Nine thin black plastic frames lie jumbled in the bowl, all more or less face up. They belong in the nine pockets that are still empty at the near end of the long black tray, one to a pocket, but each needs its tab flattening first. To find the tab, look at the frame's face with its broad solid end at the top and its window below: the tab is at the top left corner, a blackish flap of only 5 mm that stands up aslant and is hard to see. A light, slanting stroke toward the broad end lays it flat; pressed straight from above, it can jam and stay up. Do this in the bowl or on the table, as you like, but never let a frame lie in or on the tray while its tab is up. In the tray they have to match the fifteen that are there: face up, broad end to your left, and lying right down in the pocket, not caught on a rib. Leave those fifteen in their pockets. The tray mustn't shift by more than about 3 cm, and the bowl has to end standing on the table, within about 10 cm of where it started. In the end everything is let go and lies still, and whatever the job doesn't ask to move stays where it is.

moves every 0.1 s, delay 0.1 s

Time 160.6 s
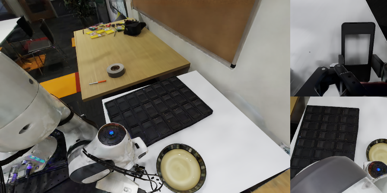C546 R468669296497600499402497518051e425503288

R502513500
R502507499
R502505501
R501503501500500499514
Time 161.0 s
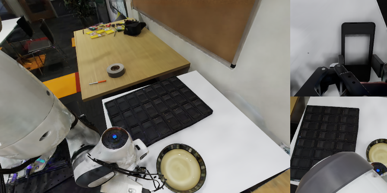C546 R468673296497600499401497516051e428506288

R501502500500500499512
R501502500500499500512
R500502501501499500505
R501496501
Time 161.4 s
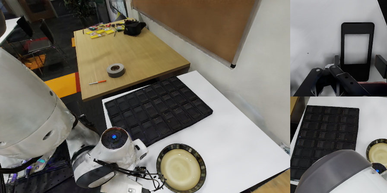C546 R468673296497600499401497516063e428506288

R501491500
R507491505
R511495511500500499500
R510500510
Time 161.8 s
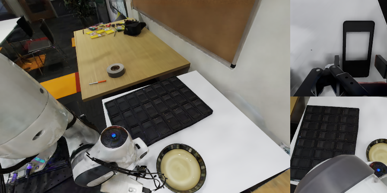C546 R471670298498600500401498515063e427505288

R507502509
R506503508
R507503511500500499500
R505502508
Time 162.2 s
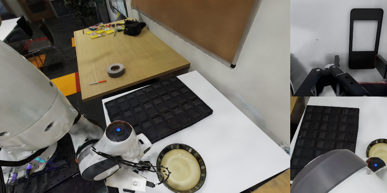C546 R473671301499600500401499516063e428506289

R502503505
R502505504
R501505504
R502505504
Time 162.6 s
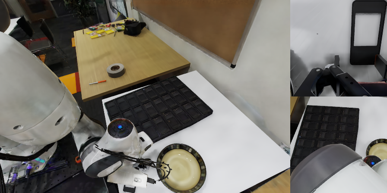C546 R474672304499600500401499516063e430507292

R502504503
R501505503
R501506503
R501503501
